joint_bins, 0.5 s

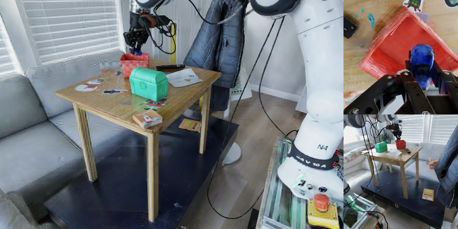R joints -16 31 17 -70 -11 115 11, 773 -58 121, 25 -2 -97, 17 99 2, 30. Camera 137 678 361, 44 -73 -52, -86 -51 1

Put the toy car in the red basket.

128 133 128 135 127 125 126 0
